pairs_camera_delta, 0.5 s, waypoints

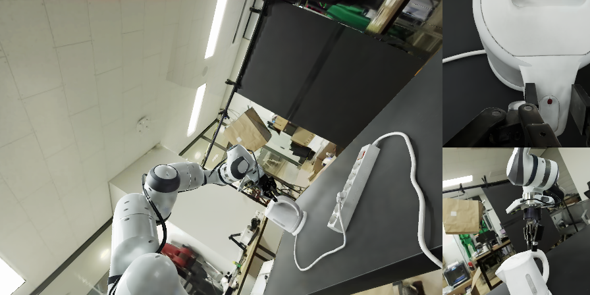R 279 252 1122, 65 74 20, 46 -58 67, 32. Camera 345, -86 -48 17

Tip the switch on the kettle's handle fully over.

position x=-1 y=+0 z=+0 rotation rx=-0.2 ry=+0.0 rz=+0.1 grip=-32
